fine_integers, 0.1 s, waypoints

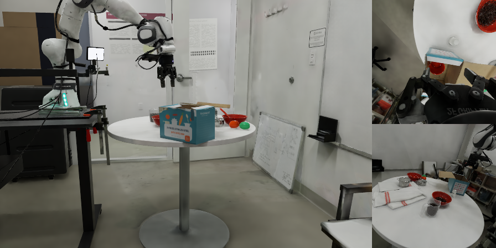R 576 -326 251, 6 -4 -100, 62 79 1, 84. Camera 435 -1759 321, 16 97 -18, 99 -16 0
57644,-32610,25129,10040,29078,-249,8380

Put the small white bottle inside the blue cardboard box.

57614,-31308,24849,9920,29494,-198,8346
